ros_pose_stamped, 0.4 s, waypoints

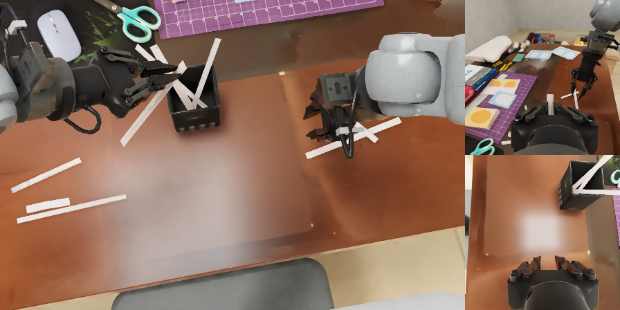R 432 -197 116, 16 24 -96, 99 -1 16, 30. L 480 7 299, 27 -78 -56, -95 -29 -5, 12. Camera 113 -11 1061, 29 -5 -95, -17 -99 0
right_pose: {position: {x: 0.4320, y: -0.1965, z: 0.1161}, orientation: {x: -0.698, y: -0.702, z: -0.142, w: 0.027}}
right_gripper: {position: 0.0300}
left_pose: {position: {x: 0.4799, y: 0.0068, z: 0.2989}, orientation: {x: 0.704, y: -0.534, z: 0.389, w: 0.261}}
left_gripper: {position: 0.0119}

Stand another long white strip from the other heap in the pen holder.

right_pose: {position: {x: 0.4185, y: -0.2249, z: 0.0660}, orientation: {x: -0.639, y: -0.769, z: -0.020, w: 0.002}}
right_gripper: {position: 0.0297}
left_pose: {position: {x: 0.5592, y: -0.0191, z: 0.3387}, orientation: {x: 0.729, y: -0.339, z: 0.506, w: 0.311}}
left_gripper: {position: 0.0000}
